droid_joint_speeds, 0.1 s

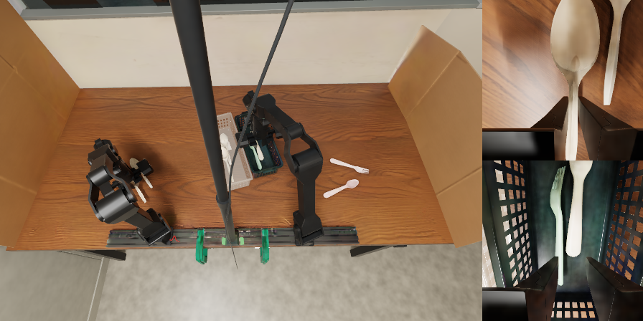R joints 23 116 93 -67 0 8, 350 -101 85, 0 -1 -100, 27 -96 1, 24. L joints 36 85 47 -50 0 -2, 186 389 47, 2 1 -100, 62 -78 0, 7. Camera -171 -39 915, 48 1 -88, 1 -100 -1

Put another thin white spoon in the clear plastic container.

[-0.04, -0.06, 0.07, -0.14, 0.00, -0.04, 0.70, -0.08, -0.10, 0.12, -0.22, 0.00, -0.08, 1.00]
